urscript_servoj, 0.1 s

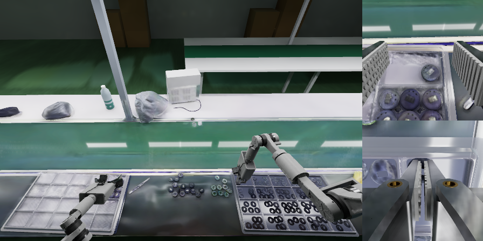R joints -67 93 92 -63 15 81 -79, 516 -296 21, 0 0 -100, 100 -1 0, 2. L joints 93 109 -76 -80 45 31 -54, 490 340 99, 79 -2 -61, -2 -100 0, 59. Torso joints 334. Base. Camera 59 1 875, 74 1 -68, 1 -100 0
servoj([-1.1751, 1.6191, 1.6050, -1.1013, 0.2686, 1.4211, -1.3702]) # right
rq_move(247) # right
servoj([1.6162, 1.9100, -1.3192, -1.3891, 0.7772, 0.5402, -0.9499]) # left
rq_move(67) # left
set_torso([0.334])
set_base([0.000, 0.000, 0.0000])

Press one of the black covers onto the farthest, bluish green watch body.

servoj([-1.1651, 1.6165, 1.6113, -1.0808, 0.2697, 1.4167, -1.3787]) # right
rq_move(239) # right
rq_move(60) # left
set_base([0.000, 0.000, -0.0003])
